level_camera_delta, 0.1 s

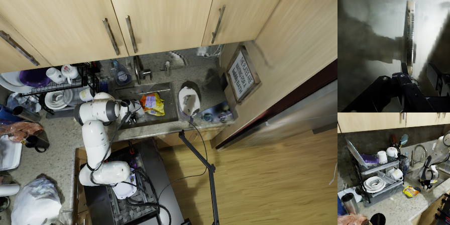R -312 1427 497, 0 100 -2, 45 -2 -89, 35. Camera 1464, 0 93 37, 100 0 0

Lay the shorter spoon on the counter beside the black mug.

R502520508502499500501
